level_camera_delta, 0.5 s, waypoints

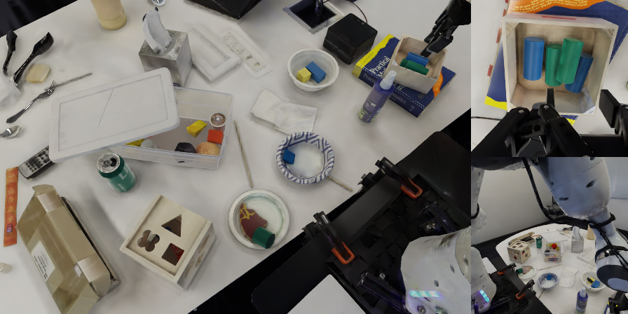R 519 667 677, -12 99 6, -42 1 -91, 50. Camera 830, 0 89 46, 100 0 0

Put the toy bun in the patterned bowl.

R300462460492470498499
